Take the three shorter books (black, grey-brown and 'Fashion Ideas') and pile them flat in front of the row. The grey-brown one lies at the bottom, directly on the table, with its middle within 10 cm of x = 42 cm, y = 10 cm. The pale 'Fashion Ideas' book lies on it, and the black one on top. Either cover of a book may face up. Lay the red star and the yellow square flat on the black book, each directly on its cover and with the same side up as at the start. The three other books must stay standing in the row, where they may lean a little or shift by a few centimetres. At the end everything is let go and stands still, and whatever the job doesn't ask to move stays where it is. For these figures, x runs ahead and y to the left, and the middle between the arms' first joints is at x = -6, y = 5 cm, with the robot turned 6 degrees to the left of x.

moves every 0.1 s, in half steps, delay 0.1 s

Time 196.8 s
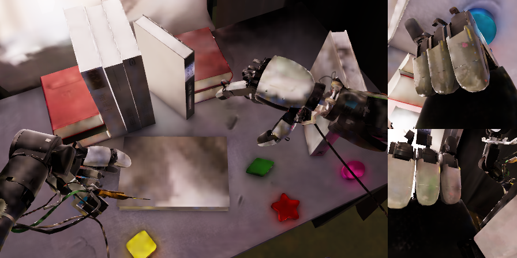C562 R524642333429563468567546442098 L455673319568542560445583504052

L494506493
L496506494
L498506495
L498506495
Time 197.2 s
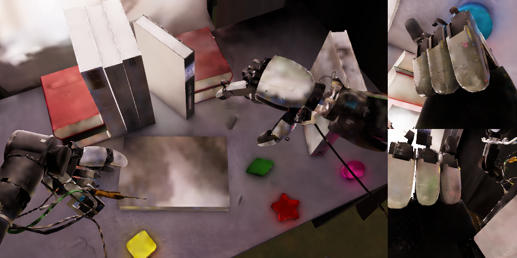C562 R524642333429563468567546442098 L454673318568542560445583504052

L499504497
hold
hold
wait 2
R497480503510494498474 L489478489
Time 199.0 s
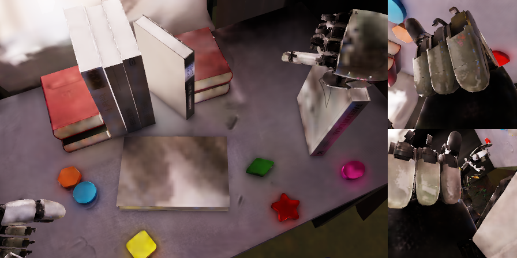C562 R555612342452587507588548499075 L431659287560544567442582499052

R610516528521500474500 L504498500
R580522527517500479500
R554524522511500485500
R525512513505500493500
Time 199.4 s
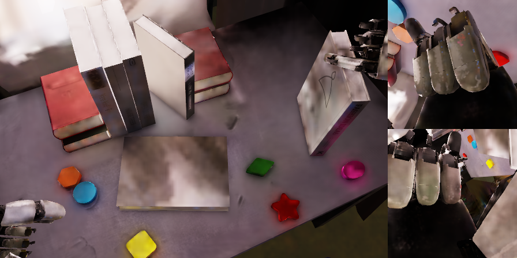C562 R572617347467593517594533504075 L432659287561543566443582499053

R506502507
R498498499
hold
hold
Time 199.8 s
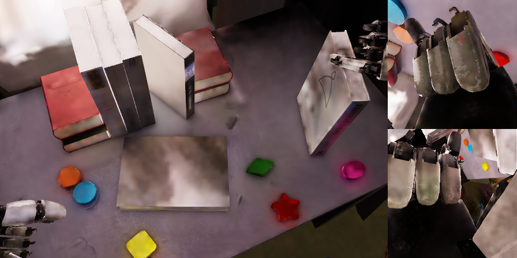C562 R573617347467593518594533504075 L432659287561543566443582499053

hold
hold
R501516503500500494500
R503532508501500487500
R501536507504500491500
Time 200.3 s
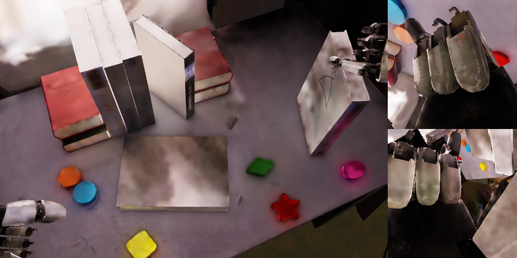C562 R574620348472594518596528504075 L432659287561543566443582499053

R496532505
R493524506
R494520504
R497518503
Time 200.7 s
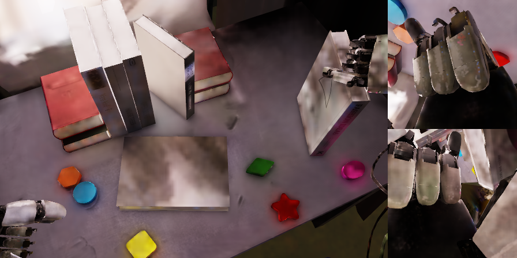C562 R573626348474595519597526505075 L432659287561543566443582499053

R498518504
R498516504
R499514502
R499508502499502502460
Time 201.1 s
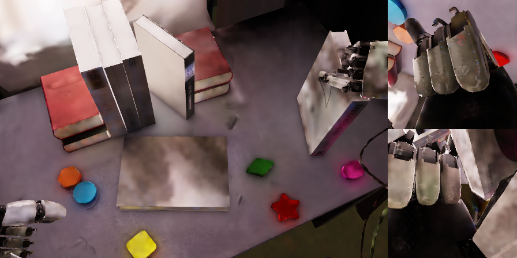C562 R573630349473594520596526505075 L432659287561543566443582499053

R502502501499502502460
R502480501500502500460
R500460500500500500468
R503476499499500497480
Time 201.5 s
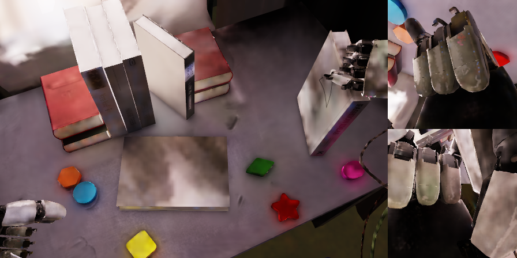C562 R574627348472594520596528504033 L432659287561543566443582499053

R497492501499500497482
R495496502500500500482
R493494501501500503482
R494494500
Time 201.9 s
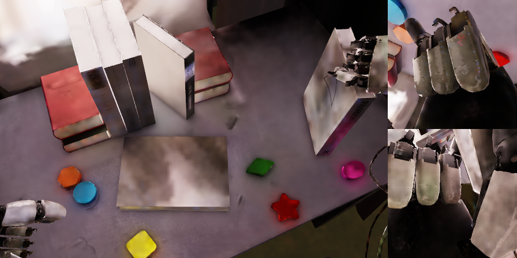C562 R574626348474595519597526503033 L432659287561543566443582499053

R494496500
R496496500
hold
hold
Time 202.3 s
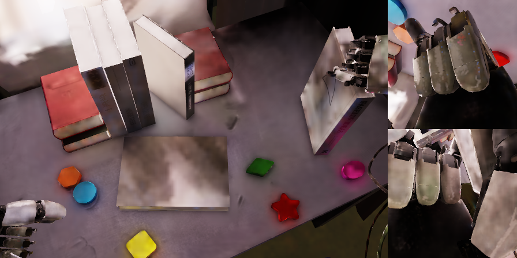C562 R574626348473594519596527504033 L432659287561543566443582499053

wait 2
R477488514497508501490
R455476531497516503490
R415472547495528507490
R389476554494534508490
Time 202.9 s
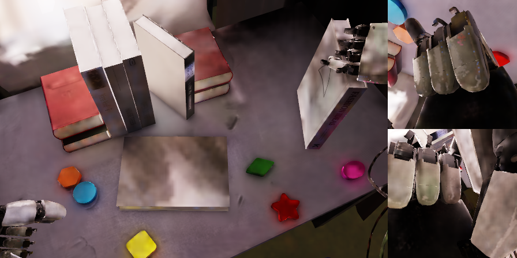C562 R567623354473595519595529490033 L432659287561543566443582499053

R374480554499538513490
R373502545495542511490
R393522527489542506490
R404514517491540505490
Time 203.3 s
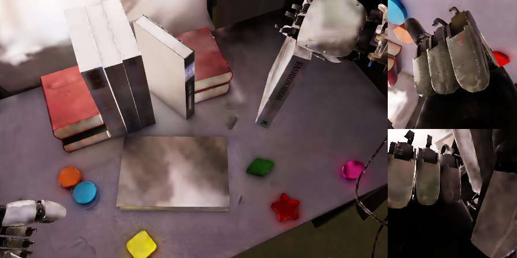C562 R549620364471592526586537465033 L432659287561543566443582499053

R424506505492536503490
R439498501493530501490
R445492492487534501490
R447490487478542502490
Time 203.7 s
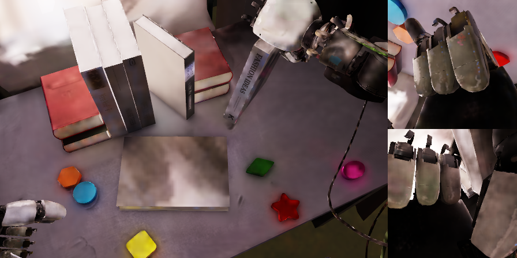C562 R537621366478594527570535438033 L432659287561543566443582499053

R451486477471544501490
R451480473470540499490
R458480470469538496490
R469480474467538495490
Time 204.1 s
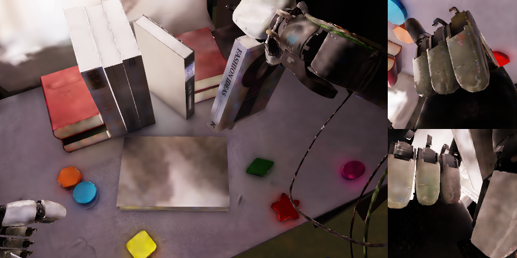C562 R531621360485598510547516413033 L432659287561543566443582499053

R475482472465538496490
R477484471465538496490
R481490468465538496490
R481494466462538497490
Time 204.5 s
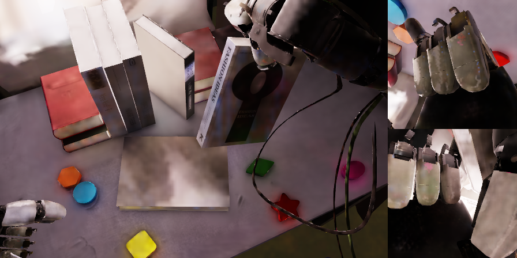C562 R529620353488598487523490403033 L432659287561543566443582499053

R482502464461540499490
R485508463462540502490
R486516462462540502490
R487524462462540504490
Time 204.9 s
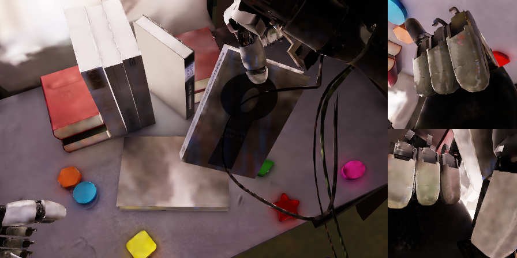C562 R527622345482592466500466406033 L432659287561543566443582499053

R489532465464542504490
R488538467463544506490
R488546471466544510490
R487552473468546510490
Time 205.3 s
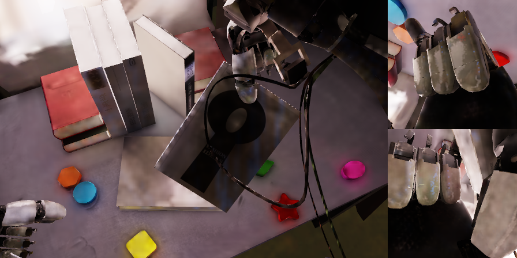C562 R524630336463578450476439424033 L432659287561543566443582499053

R488554478469546511490
R490556478469546511490
R488558482473548513490
R490560483474550511490
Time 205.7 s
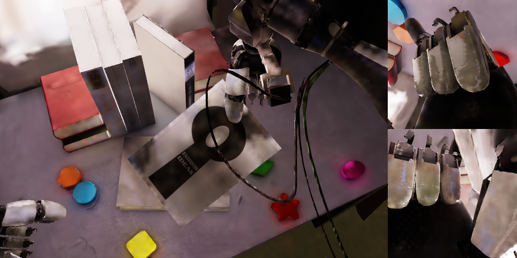C562 R519640330440563450461423449033 L432659287561543566443582499053

R490558483473550513490
R489558485473548513490
R488556486475548513490
R488556486476550512490
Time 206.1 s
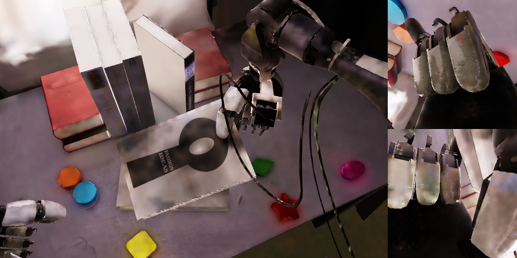C562 R516651325420548463457412479033 L432659287561543566443582499053

R491558490481542509490
R493564491484532508490
R497556497491520505490
R501546503497510501490
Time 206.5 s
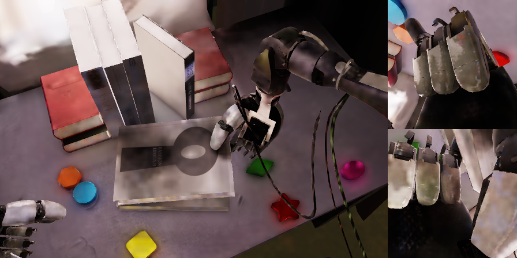C562 R514661323411540477459409499033 L432659287561543566443582499053

R500528504
R500516506
R500510504
R502508505
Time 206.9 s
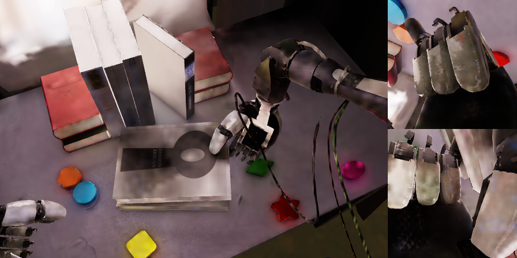C562 R513665323410538478461408501033 L432659287561543566443582499053

R502508505
R502508505
R502506505
R503504503
R503504503
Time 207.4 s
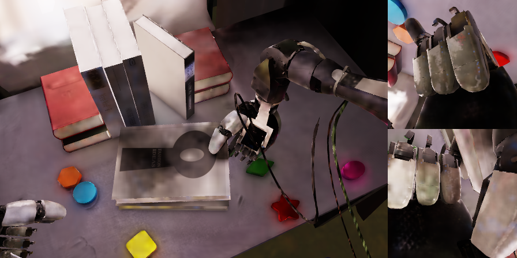C562 R513665323410538479461408501033 L432659287561543566443582499053

R503504503
R504504500510502491515
R507506499520502484515
R508504490527498481522
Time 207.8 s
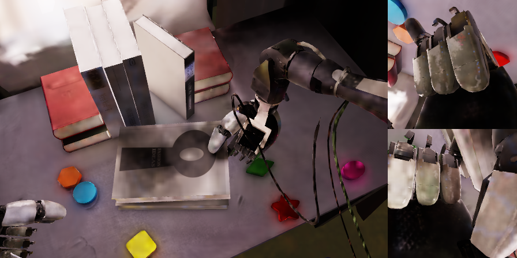C562 R513667324412545485455411497036 L432659287561543566443582499053

R501494481527494483517
R502496479527492481516
R505500478527492481512
R516500483516492487510
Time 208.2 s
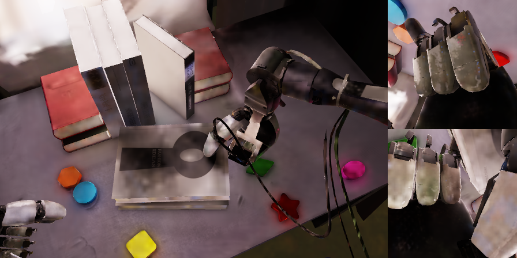C562 R512667323417556494446418482047 L432659287561543566443582499053

R528498485504492495507
R536514491499496497506
R541528495498496495506
R550526495499496493505
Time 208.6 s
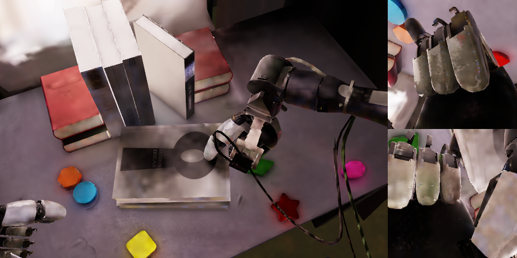C562 R513667322417556496446419477051 L432659287561543566443582499053

R563526494498496490505
R561526493499496487505
R555526493499496482505
R553526492498496480505
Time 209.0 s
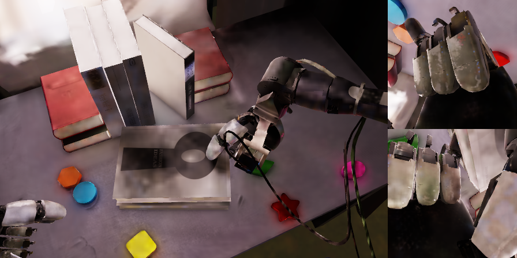C562 R514667322414551497451416477051 L432659287561543566443582499053

R553526492498496480505
R554526494498496480505
R553526492498496480505
R553526492498496480505
R552526494498496480505
R554506511505492476505
R553486529514488471505
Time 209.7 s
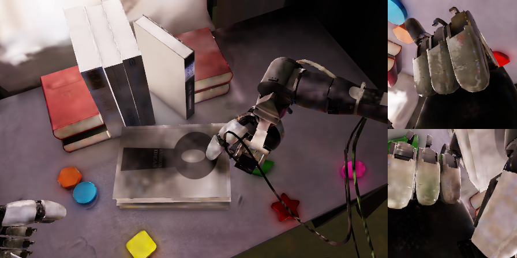C562 R514667322415552496450417476051 L432659287561543566443582499053

R540456555527486470505
R504424573534486480505
R464404572537484489515
R448404563535482489515
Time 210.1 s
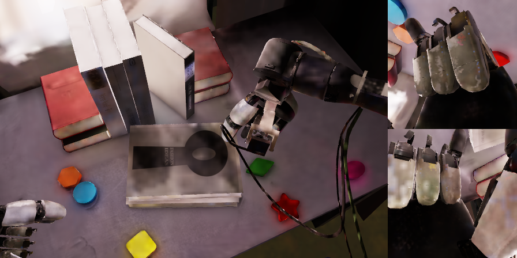C562 R522659334428569503437436456053 L432659287561543566443582499053

R443404559535482489512
R439404557535482489508
R435408557538482487506
R432412559538482486505
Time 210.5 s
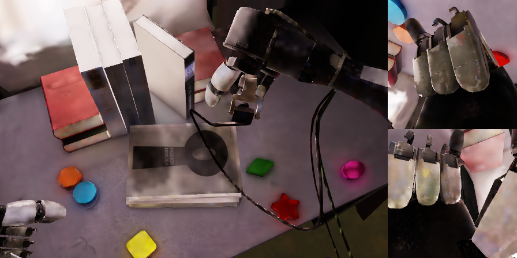C562 R514641348434574515437457435062 L432659287561543566443582499053

R426426554538482486505
R418438551536484487500
R428460533527486487500
R440476519519488491500
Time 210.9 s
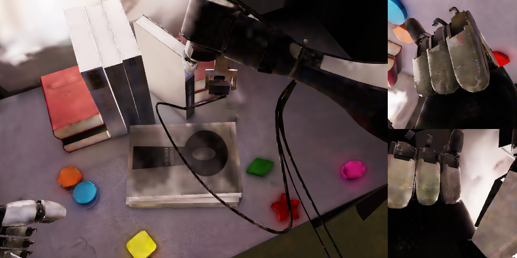C562 R502628361440574530440483422063 L432659287561543566443582499053

R464490504509492495500
R484498496
R498500495
hold
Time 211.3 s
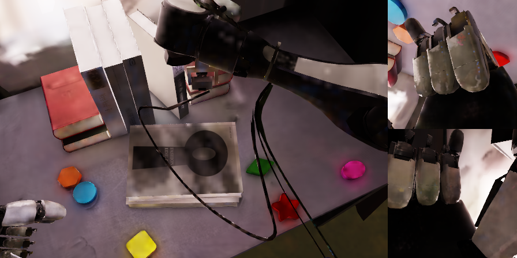C562 R496626362441573533443490418063 L432659287561543566443582499053

hold
hold
R507494494
R511486489
R506478490504502502500
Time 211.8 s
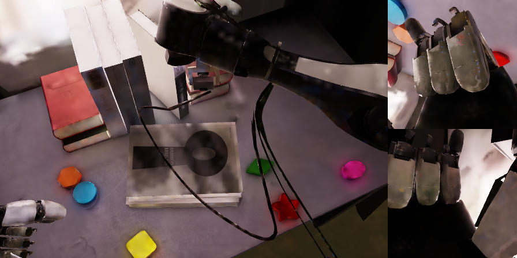C562 R497626362441574533443490419063 L432659287561543566443582499053

R499470491509502504500
R487472490512502503500
R477476488510502502500
R473486491508502501500
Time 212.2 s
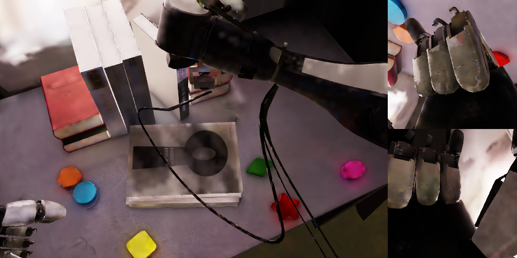C562 R497622361441571538440494420063 L432659287561543566443582499053

R469492491508500501500
R481496494
R492500494
R497500497
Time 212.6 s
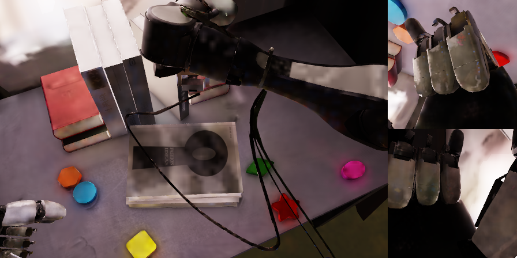C562 R493620360441569542440497420063 L432659287561543566443582499053

hold
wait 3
R486504514503510499495
R470508526506520500495
R468532519506514500500
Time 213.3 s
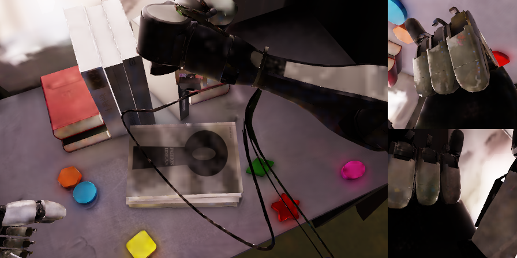C562 R492620363444568548434499425063 L432659287561543566443582499053

R475554503503504499500
R489556495
R499546497
R501522498500500500460
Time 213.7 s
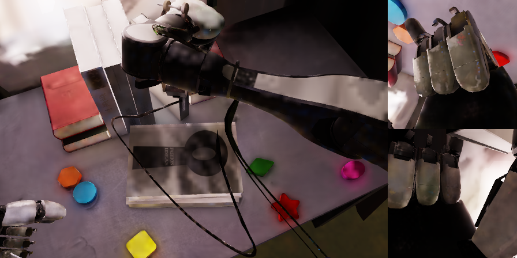C562 R488628363445567550433500426063 L432659287561543566443582499053

R500508500500500500460
R500502500500500500463
R498500499500500500481
R498500499500500500487
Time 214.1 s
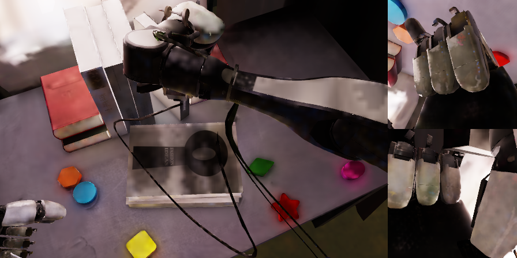C562 R489630363445567550433500426029 L432659287561543566443582499053

R498500499500500500487
R500500500500500500487
R500484500495500496490
R500470500490500492490
R497460501487502490490
R493456501487502490490
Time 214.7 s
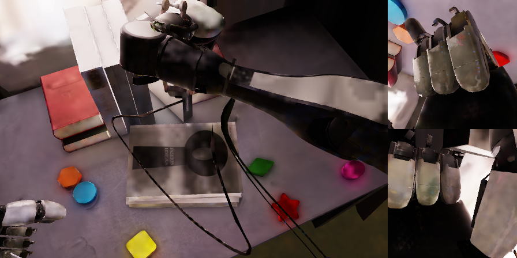C562 R490628363450574545433499426029 L432659287561543566443582499053

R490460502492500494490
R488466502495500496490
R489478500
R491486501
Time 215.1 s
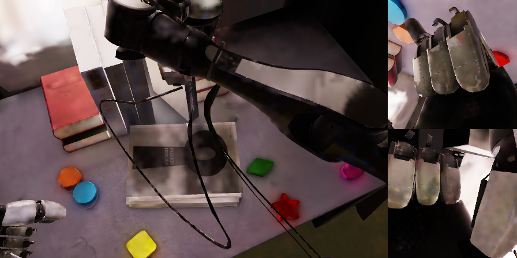C562 R490623363454579541432499426029 L432659287561543566443582499053

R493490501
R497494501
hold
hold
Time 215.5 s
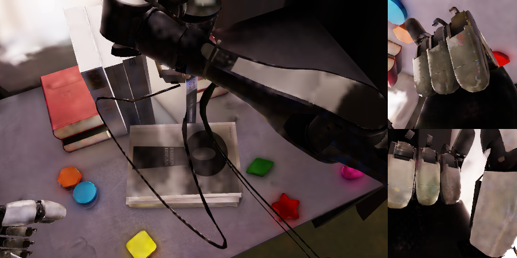C562 R489622364454579541432499426014 L432659287561543566443582499053

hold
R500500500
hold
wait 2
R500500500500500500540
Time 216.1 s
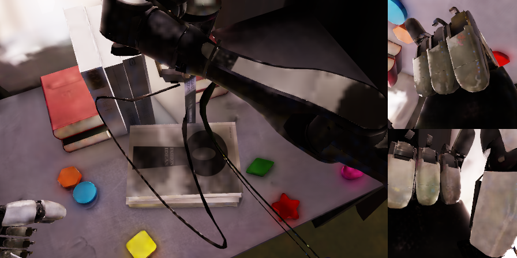C562 R489622364454579541432499426014 L432659287561543566443582499053

R500500500500500500540
R500500500500500500540
R500500500500500500529
R500500500500500500520
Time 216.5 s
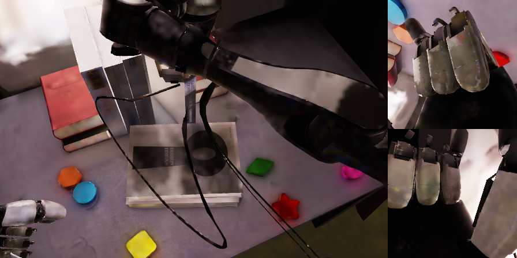C562 R489622364454579541432499426050 L432659287561543566443582499053

R500500500500500500512
R500500500500500500508
R500500500500500500506
R500500500500500500505
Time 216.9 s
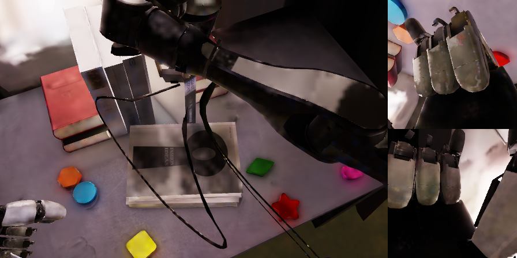C562 R489622364454579541432499426057 L432659287561543566443582499053

R500500500500500500505
R500500500500500500505
R505502483492498492500
R510504465485496485500
R505524472489498489500
R497544486
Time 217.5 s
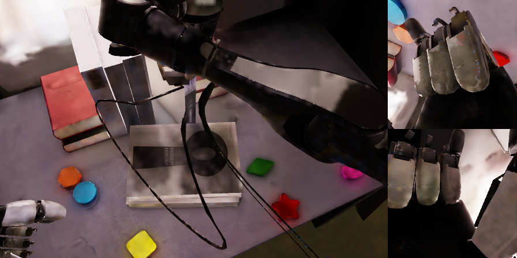C562 R490622360458583536433499426058 L432659287561543566443582499053

R499550493
R500546494
R503524499498500499460
R502510501498500499460
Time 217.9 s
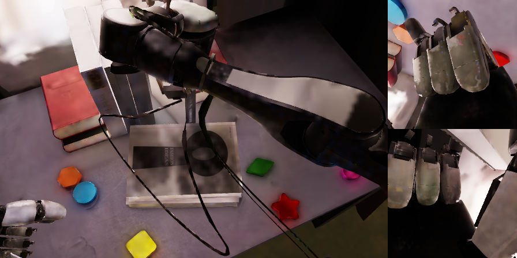C562 R490630359459584535434499425050 L432659287561543566443582499053

R502502501500500500463
R502500501500500500481
R502502501500500500486
R500502500500500500486
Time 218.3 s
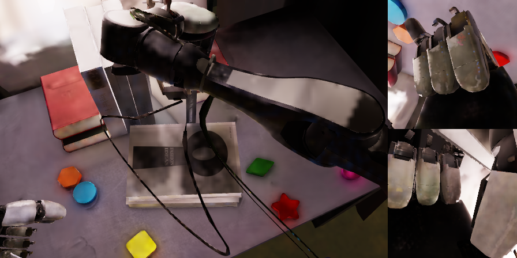C562 R490630359459584535434499425029 L432659287561543566443582499053

R502500501500500500486
R502482501
R502460501
R500466500
R497478503
R498492504
